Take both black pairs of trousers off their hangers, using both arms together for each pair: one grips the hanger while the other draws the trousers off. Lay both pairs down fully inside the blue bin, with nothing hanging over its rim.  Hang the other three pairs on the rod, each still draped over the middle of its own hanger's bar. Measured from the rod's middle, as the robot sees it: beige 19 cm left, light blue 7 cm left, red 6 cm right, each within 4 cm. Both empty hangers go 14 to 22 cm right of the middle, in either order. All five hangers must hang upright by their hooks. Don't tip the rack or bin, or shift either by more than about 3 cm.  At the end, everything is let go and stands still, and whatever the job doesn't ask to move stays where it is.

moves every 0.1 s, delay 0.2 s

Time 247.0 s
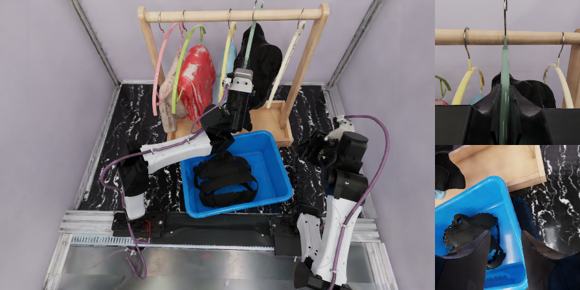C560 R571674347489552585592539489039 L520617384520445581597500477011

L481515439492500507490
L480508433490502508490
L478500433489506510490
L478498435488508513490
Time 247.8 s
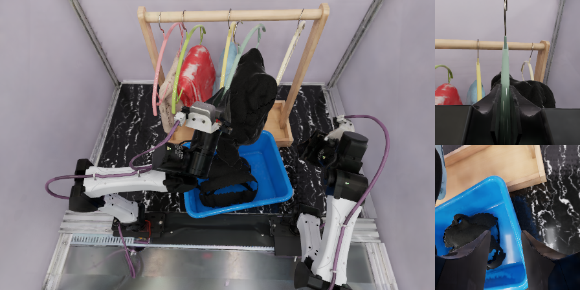C560 R571674347489552585592539489039 L503603345532451581591493459011

R498496504504498498500 L476513458498526521490
R495491508508495496500 L477513461500528520490
R487484513514491494500 L483513463502530519490
R479481516518486492500 L488510463503532518490
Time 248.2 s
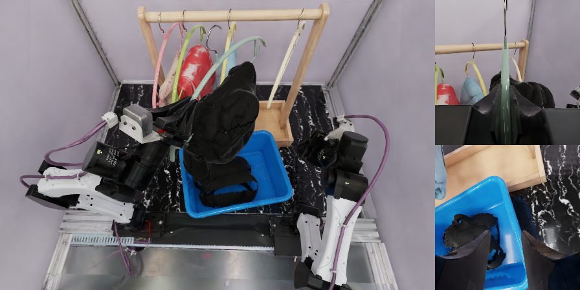C560 R571673347489551585592538489039 L484595331552455573579494439011

R468477516523481491500 L493510459504535517490
R462472515527479491500 L495509455504539516490
R455466509532477493500 L498511453504538516490
R451461504534476496500 L498511453503536515490
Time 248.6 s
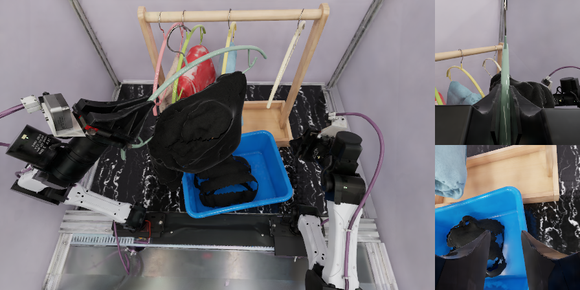C560 R562668350474536590594532514039 L464586323573453550554494416011

R449458496535477500500 L503513460502529514490
R448455490535477503500 L507512467503520512490
R450453480535477507500 L508515460503522512490
R454451473535478510500 L510517449502530512490
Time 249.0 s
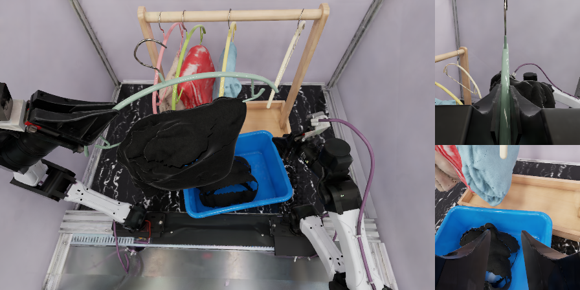C560 R544659349447510584584521550039 L452580315584452525527497404011

R460450463533478514500 L511519449501531511490
R464449456532478518500 L509520457500526509490
R473449450529478522500 L512522474499515508490
R480450446526479525500 L513522487498506507490
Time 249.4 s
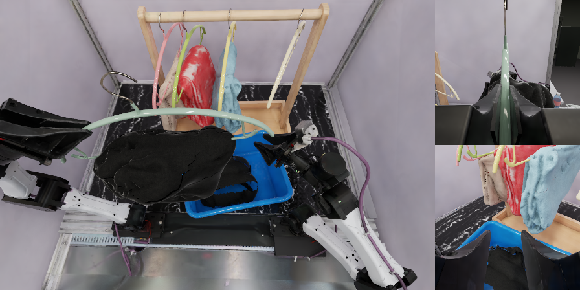C560 R529649339428485567566511574039 L446581303588453502503502400011

R491451443522479528500 L520518497498500506490
R498452440519479530500 L528515503498497507490
R508457443515480531500 L533512506497496508490
R514462446511480530500 L534511508497495507490
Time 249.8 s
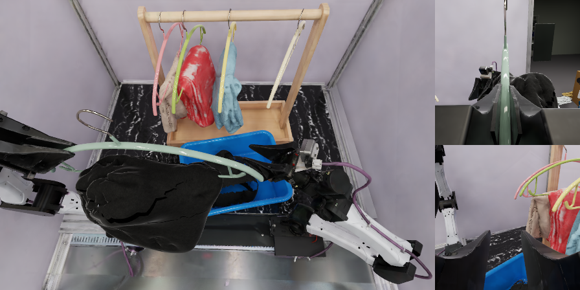C560 R520636321419455537540503592039 L440584296587453489489503401011

R514472457507483526500 L534510509497494507490
R512479466504486522500 L534510510497494507490
R501491480501491513500 L529507509498494506490
R489503489500495504500 L522503508498495504490
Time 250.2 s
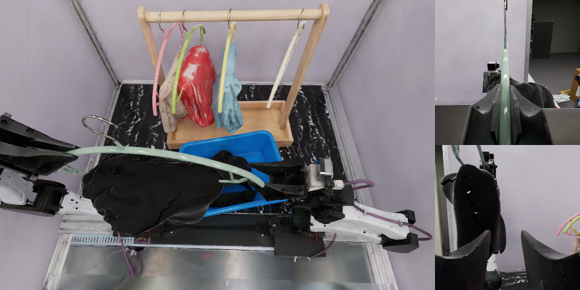C560 R521626302428431509513500599039 L442585296588455489489503401011

R486508498 L514500506498496502490
R488511502500501497500 L504498504
R493510503500502497500 L497496503500498497490
R494510503500502497500 L493495501500500497490
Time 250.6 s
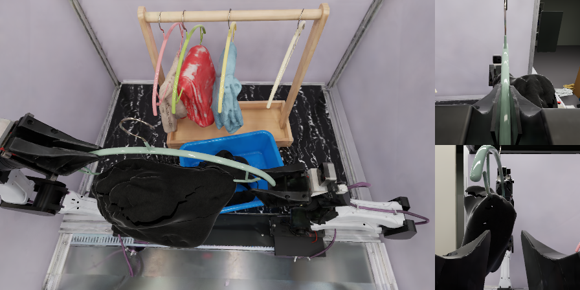C560 R520623298434425503505499600039 L450588297592461493492500400011

R493511502500501496500 L493496499501501497490
R493511502500502496500 L492497498
R493511502500502496500 L493498498
R495508502500501497500 L494498498
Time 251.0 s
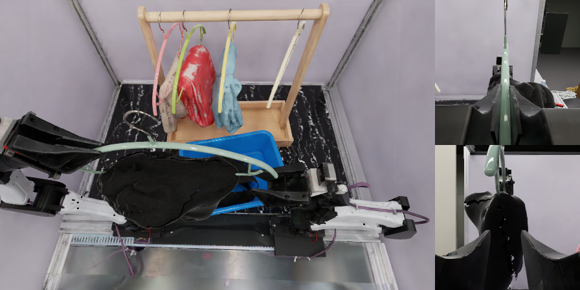C560 R520623298435424503505499600039 L450587298591460496495499400011

R496506501 L497499498
R497503500 L499500498
R498502499
hold
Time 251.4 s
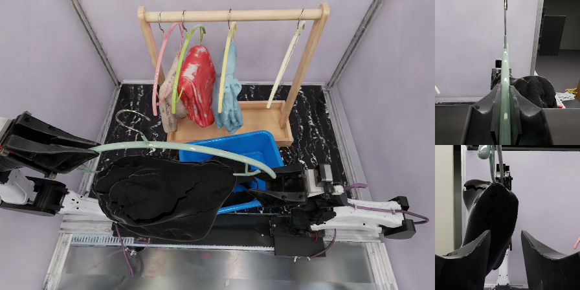C560 R519625298433426504507499600039 L449587298591458495494499400011

hold
hold
hold
hold
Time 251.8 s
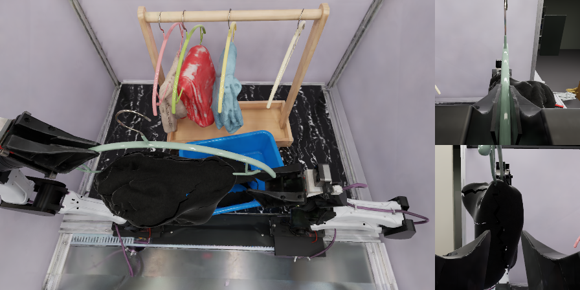C560 R518626298432426504507499600039 L449587298591458495494500400011

hold
hold
hold
hold
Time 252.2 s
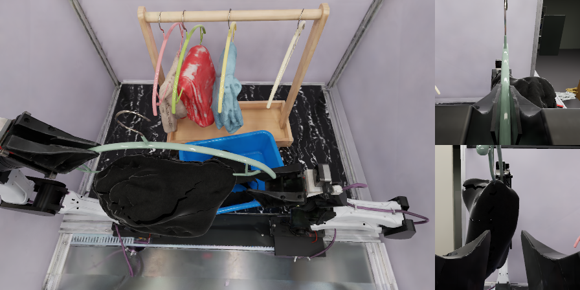C560 R518626298432426504507499600039 L449587298591458494494500400011

hold
hold
hold
hold
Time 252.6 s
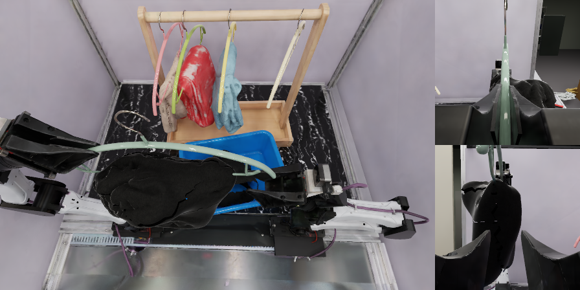C560 R518626298432426504507499600039 L448586298591458494494500400011

hold
hold
hold
hold
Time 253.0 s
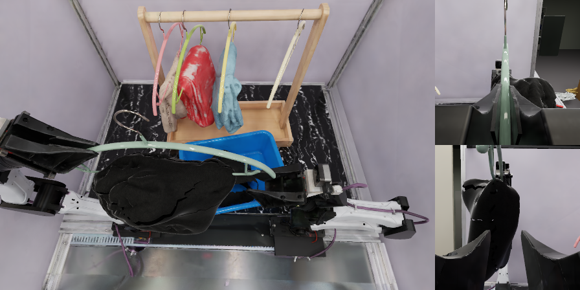C560 R518626298432426504507499600039 L448586298591458494494500400011

hold
hold
hold
hold
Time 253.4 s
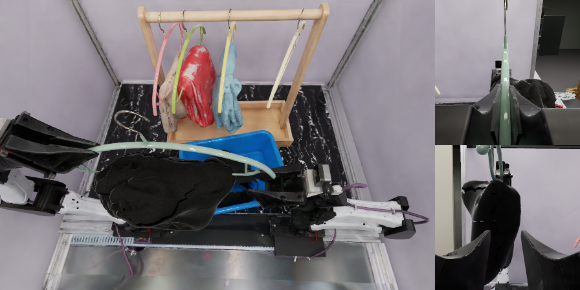C560 R518626298432426504507499600039 L448587298591458494494500400011

hold
hold
hold
hold
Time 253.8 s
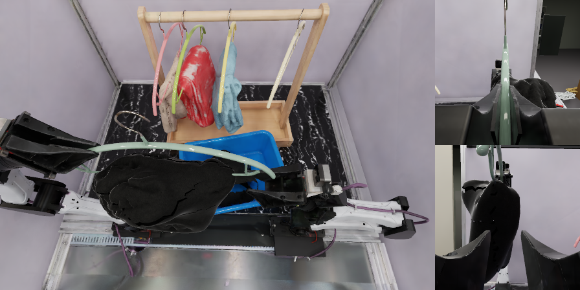C560 R518626298432426504507499600039 L448587298591458494494500400011

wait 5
R499497501
R498494501500499501500
R497491501
R499489501500499503500
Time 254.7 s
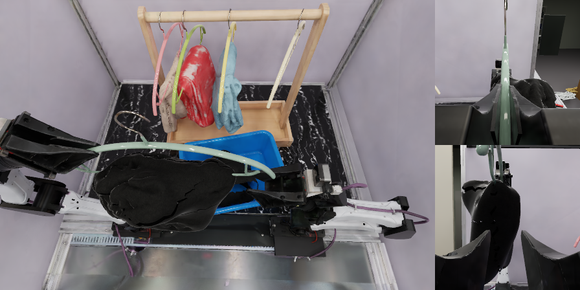C560 R518626298432427504507499600039 L448587298591458494494500400011

R501486501500499504500
R502483500500499505500
R502482501500499506500
R501481501500499506500
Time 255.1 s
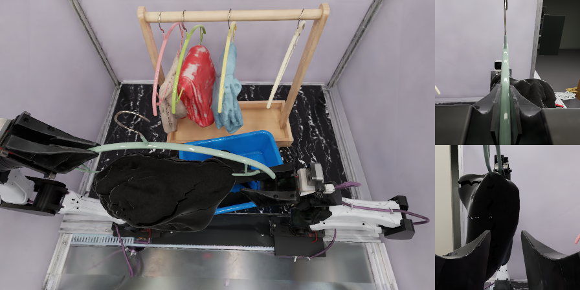C560 R514627299430429504507500600039 L448587298591458494494500400011

R503481501500500506500
R503481500500500506500
R504481499500500506500
R502482499500500506500
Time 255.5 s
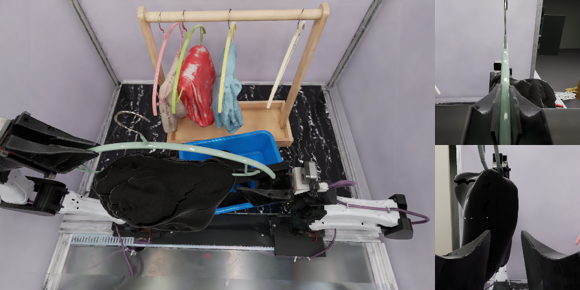C560 R512627300430429505507500600039 L448587298591458494494500400011

R502483500501500505500
R502484500501500504500
R502484499501500504500
R502483498500500505500
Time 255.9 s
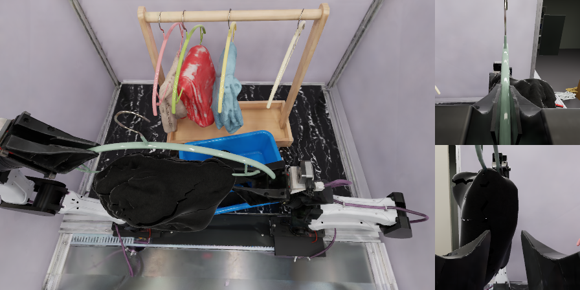C560 R509627301430429505507500600039 L448587298591458494494500400011

R501484499500500505500
R500486499500500504500
R501486499501500503500
R502485499501500503500
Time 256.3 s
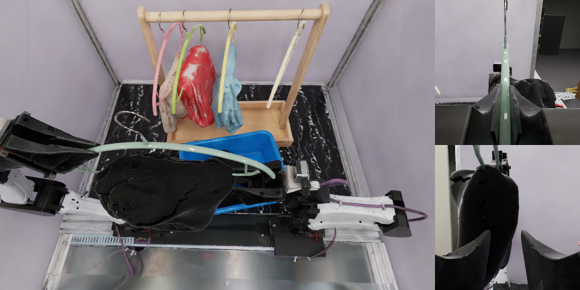C560 R507628301429430505507500600039 L448587298591458494494500400011

R501485499501500503500
R499487499501500502500
R498488499500500501500
R498488499
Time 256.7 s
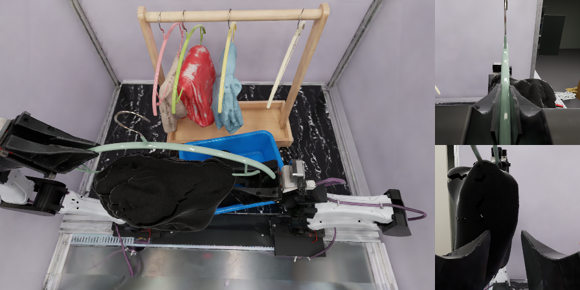C560 R505628301428431505507500600039 L448587298591458494494500400011

R500487498501500502500
R499489498501500500500
R499489498501500499500
R497490498501500498500
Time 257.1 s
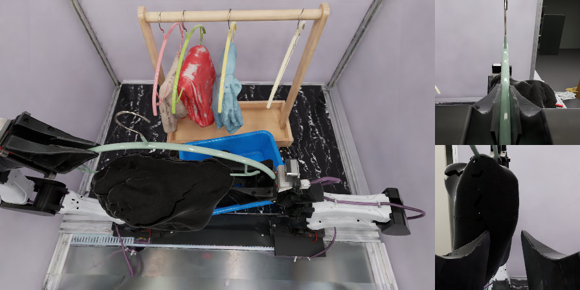C560 R503629301427432505507500600039 L448587298591458494494500400011

R494493498501500496500
R493495498501500495500
R493495498501500495500
R493496498501500495500
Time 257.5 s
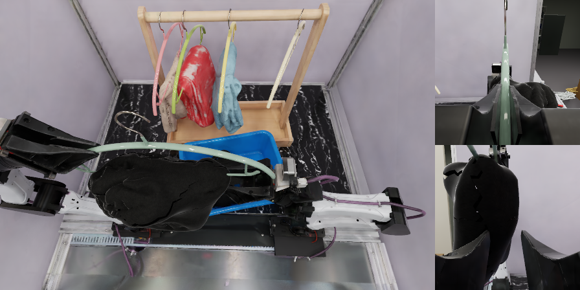C560 R501629302425435505507501600039 L448587298591458494494500400011

R494492498501500496500
R497486497
R500482497
R502483497
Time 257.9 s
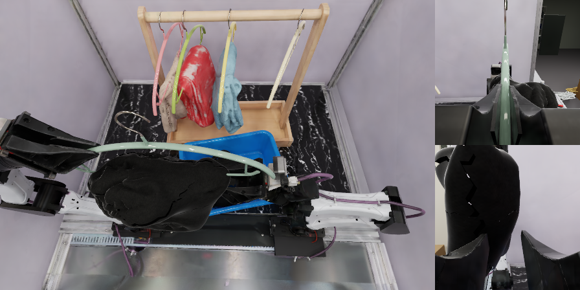C560 R497631302419441506507501600039 L448587298591458494494500400011

R503487498
R504488498501500501461
R504487498501500502461
R505487498501500502474
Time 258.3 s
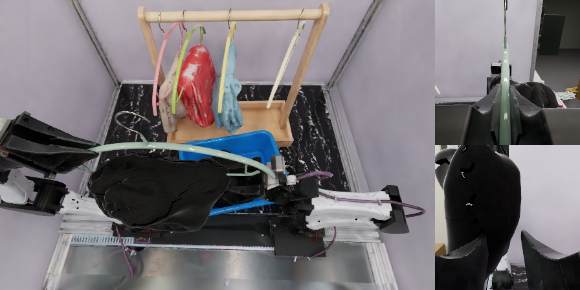C560 R496630302419442506506501600033 L448587298591458494494500400011

R505488498501500502492
R505490498501500502492
R505492498501500502492
R505493499
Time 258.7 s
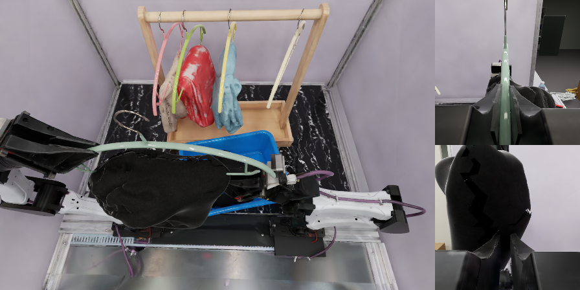C560 R496629302418442506507500600010 L448586298590458494494500400011

R504494499
R504494500
R503495500
R503496500
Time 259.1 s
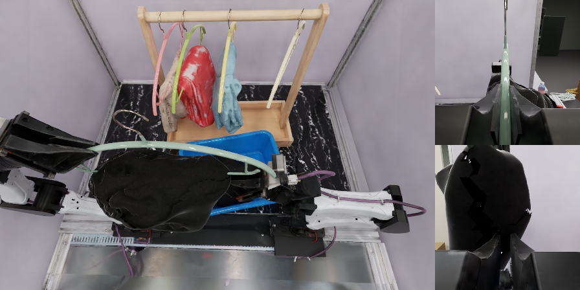C560 R496628301418442505507500600010 L448586298590458494494500400011

R503496500
R502496500
R502496500
R502497500
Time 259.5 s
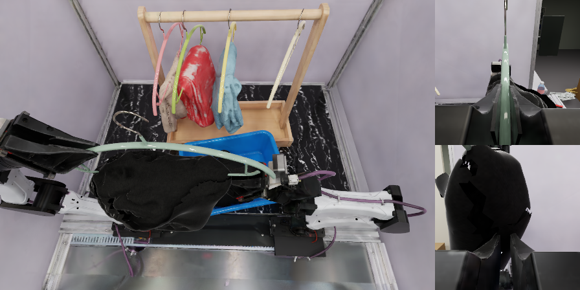C560 R497628301419442505506500600010 L448586298590458494493501400011

R502497500
R502497500
R501497500
R501497500
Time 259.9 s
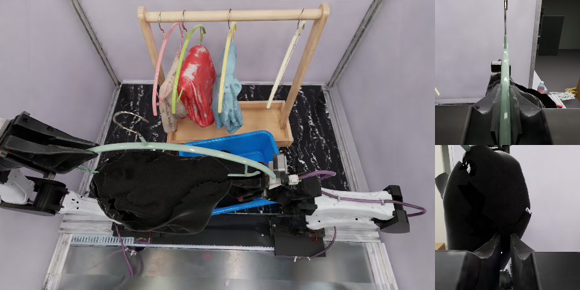C560 R497628301419442505506500600010 L448586298590458493493501400011

R501497500
R501497500
R501498500
R501498500
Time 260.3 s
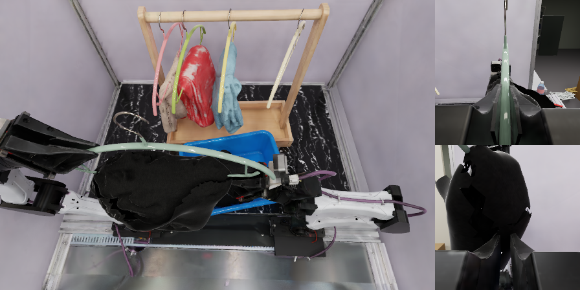C560 R497627301419442505506500600010 L448587298591458493493501400011

R501498500
hold
hold
hold
